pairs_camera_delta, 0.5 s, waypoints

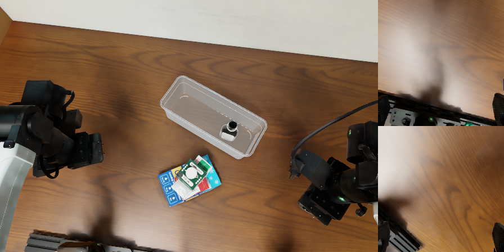R 289 152 559, -1 34 94, 68 -69 25, 83. L -259 81 579, 0 34 94, 98 -17 7, 85. Camera 777, 1 -33 -94

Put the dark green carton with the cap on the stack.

done
